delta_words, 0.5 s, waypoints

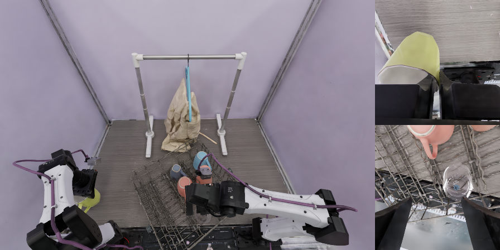R 49 683 185, -28 88 39, 96 22 18, 89. L -421 707 237, 4 99 15, 100 -4 -1, 8. Camera 851, 0 73 68, 100 0 0

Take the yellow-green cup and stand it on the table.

R right 33 down 26 near 3 tipaway 1 cw 3 tipright 13 open 1 L left 6 down 24 away 1 cw 1 tipleft 5 close 8
